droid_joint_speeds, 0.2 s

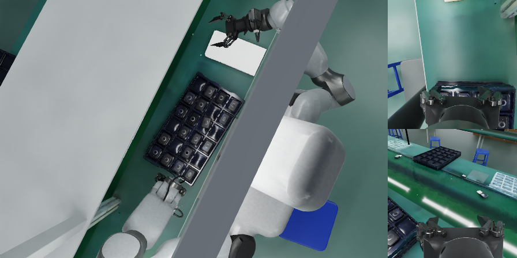R joints 82 -60 -93 117 9 -31 -71, 350 -432 236, 71 35 -61, 51 -85 11, 89. L joints 110 69 -41 -137 106 -23 0, 236 181 150, 0 -1 -100, 99 -12 1, 89. Camera 208 25 1480, 3 -6 -100, -90 -43 0

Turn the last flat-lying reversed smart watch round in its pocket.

[-0.09, 0.78, -0.36, 0.09, 0.26, -0.04, 0.33, 0.00, 0.00, 0.00, 0.00, 0.00, 0.00, 0.00, 0.00, 0.00]
